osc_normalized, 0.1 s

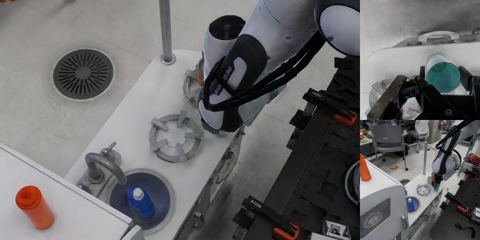R 527 -86 54, -6 1 -100, 0 100 1, 56. Camera 298 439 1103, 26 -39 -88, -83 -56 0

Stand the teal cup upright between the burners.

[0.000, 0.001, 0.015, 0.003, -0.008, 0.003, -1.00]
